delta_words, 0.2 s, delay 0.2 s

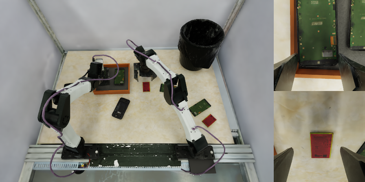R 16 915 608, -2 97 25, 100 1 5, 85. L -259 885 581, -5 71 71, 100 2 4, 70. Camera 966, -3 87 49, 100 4 0

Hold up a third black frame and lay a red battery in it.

R right 5 down 10 away 2 tipnear 1 tipright 1 open 1 L right 9 up 2 away 15 tipaway 2 cw 3 tipright 1 close 12
